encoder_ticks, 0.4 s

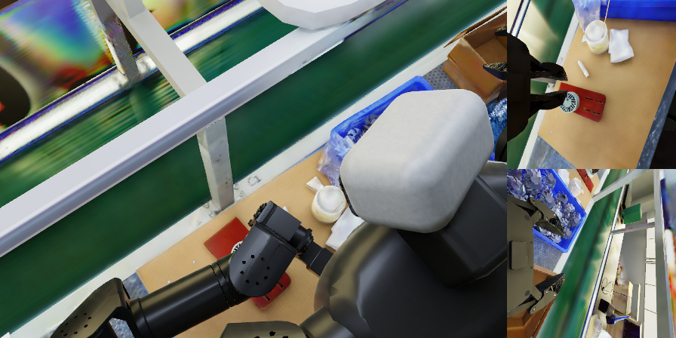R joints 18 -22 -67 -109 4 27 96, 269 -557 230, 73 38 -57, 47 -88 1, 92. L joints -57 48 -101 -143 -59 29 -89, 246 71 107, 20 -4 -98, -30 95 -10, 23. Camera 40 251 1127, 31 -23 -92, -59 -81 0
2252,1799,1283,803,2098,2360,3144,92,1403,2591,897,422,1381,2379,1039,23

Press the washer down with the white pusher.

2252,1799,1283,803,2098,2360,3144,92,1316,2537,820,495,1335,2106,1153,33
